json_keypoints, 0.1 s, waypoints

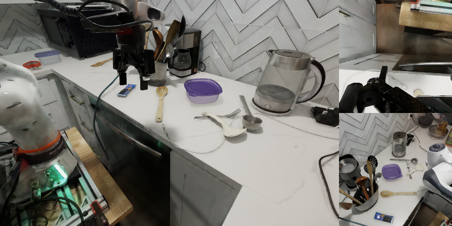R 261 -206 196, -22 -16 -96, -16 98 -13, 84. Camera 48 -600 413, 55 61 -58, 74 -67 0
{"arm": {"points": [287.0, -187.0, 311.2, 269.1, -257.2, 202.4, 252.4, -155.8, 189.1]}}

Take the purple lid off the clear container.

{"arm": {"points": [309.6, -189.0, 307.2, 291.6, -259.3, 198.4, 275.0, -157.9, 185.0]}}
